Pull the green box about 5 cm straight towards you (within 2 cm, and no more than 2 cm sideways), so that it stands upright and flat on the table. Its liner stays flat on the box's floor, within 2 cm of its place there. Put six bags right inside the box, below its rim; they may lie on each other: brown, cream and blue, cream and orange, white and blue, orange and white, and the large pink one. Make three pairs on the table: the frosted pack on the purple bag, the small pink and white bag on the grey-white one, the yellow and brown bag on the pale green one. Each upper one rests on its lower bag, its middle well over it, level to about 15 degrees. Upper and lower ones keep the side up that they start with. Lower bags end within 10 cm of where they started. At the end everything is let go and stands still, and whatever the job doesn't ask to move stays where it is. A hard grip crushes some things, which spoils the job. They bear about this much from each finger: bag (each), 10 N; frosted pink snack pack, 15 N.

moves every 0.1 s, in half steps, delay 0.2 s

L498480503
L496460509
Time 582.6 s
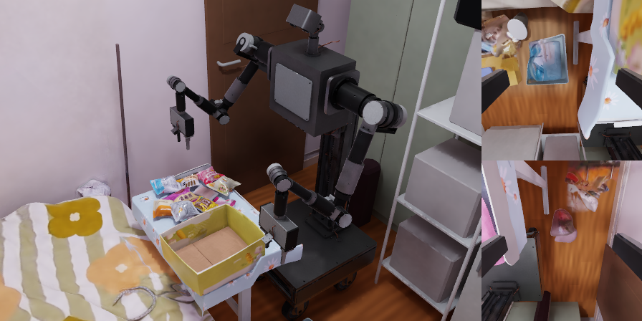C534 R436796719499600498443501582082e482783765 L535791536495600498445499583082e596776567

L487460523499522504500
L480466537500542507500
L474476560502562508500
L464484577502576511500
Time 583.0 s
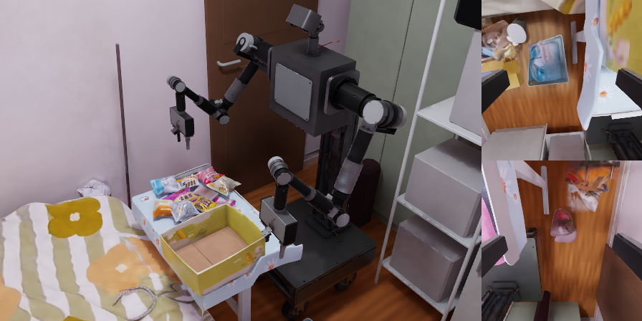C534 R436796719499600498443501582082e482783765 L534785539493600499454498589082e593774566

L462488585501580513500e494502508
L464488589501584513500e490500508
L464490589501584513500
L465490587501584513500
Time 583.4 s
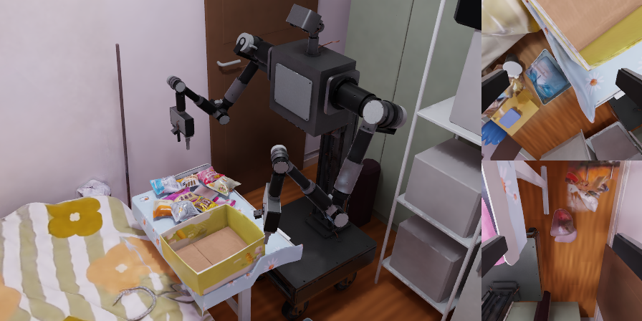C534 R436796719499600498443501582082e482783765 L526781555486599506510495599082e592774566

L468490580502576511500
L469490574500570510500
L478492553500550507500
L488494535501532503500
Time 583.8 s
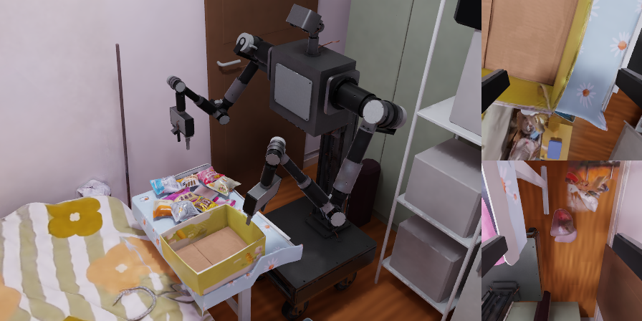C534 R436796719499600498443501582082e482783765 L518779573483597518566498575082e590772565

L496498517500516500500
L499498504
hold
hold
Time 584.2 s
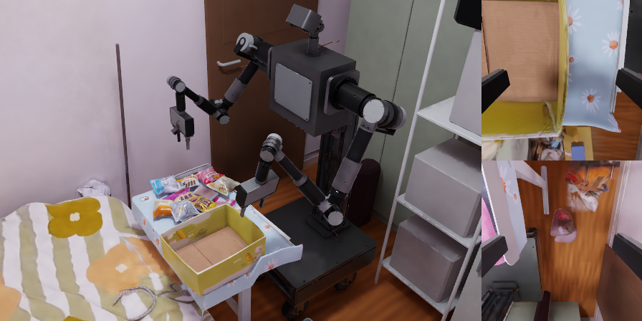C534 R436796719499600498443501582082e482783765 L516779579484596521579500561082e588771564

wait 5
L499514509500500500492
L495528514499500502492
L494550523500500500485
L493568529500500500485
